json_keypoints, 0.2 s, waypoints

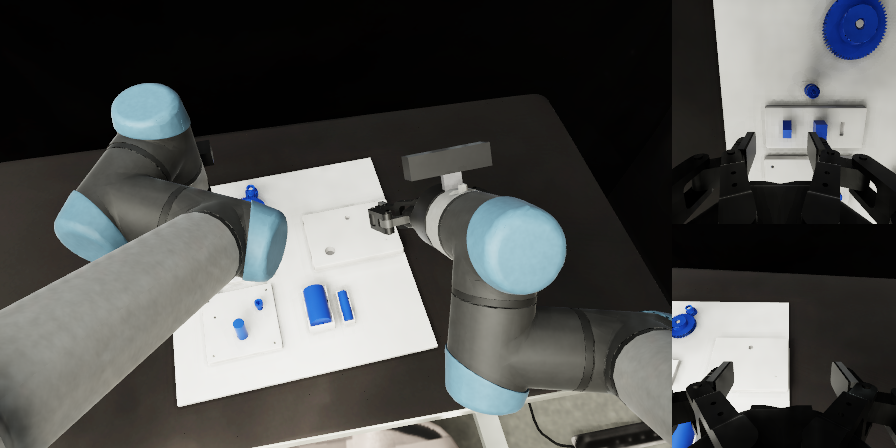R 563 -154 182, 70 10 -70, 14 -99 0, 85. L 583 153 72, -1 0 -100, 14 -99 0, 46. Camera 144 -13 756, 57 -4 -82, -9 -100 -1
{"right": {"points": [478.5, -166.3, 267.0, 555.4, -102.5, 182.4, 570.3, -206.3, 182.6]}, "left": {"points": [584.0, 152.7, 191.5, 587.4, 120.6, 71.4, 578.5, 185.7, 71.7]}}

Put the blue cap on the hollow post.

{"right": {"points": [478.6, -166.2, 267.1, 555.5, -102.4, 182.3, 570.3, -206.4, 182.6]}, "left": {"points": [577.7, 213.5, 250.0, 585.1, 162.0, 129.8, 570.8, 265.7, 130.1]}}
